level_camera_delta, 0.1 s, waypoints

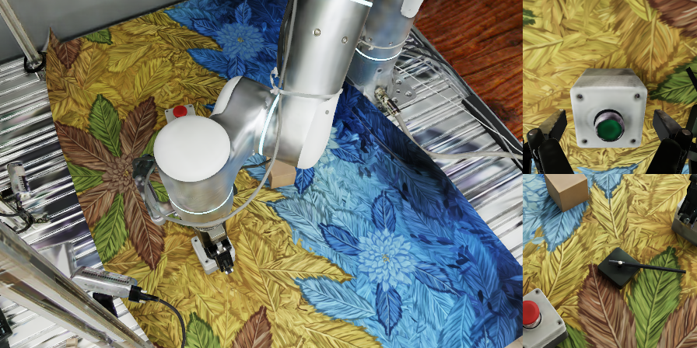R -70 928 298, 0 100 1, -48 0 87, 90. Camera 987, 3 89 45, 100 -4 0

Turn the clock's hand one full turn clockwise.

R497462498499501500501
